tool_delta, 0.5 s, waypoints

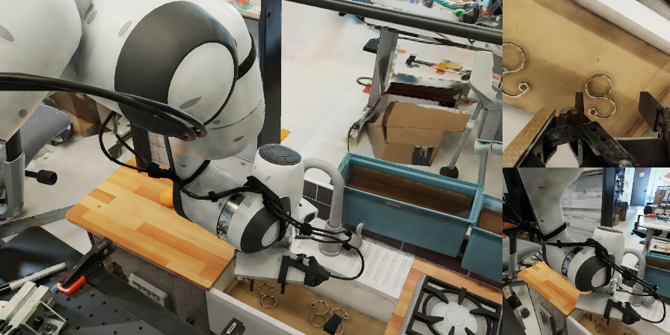R 33 806 574, -4 100 -2, -100 -3 7, 59. Camera 882, 0 65 76, 100 0 0

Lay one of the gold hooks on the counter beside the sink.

R492498556498498493499
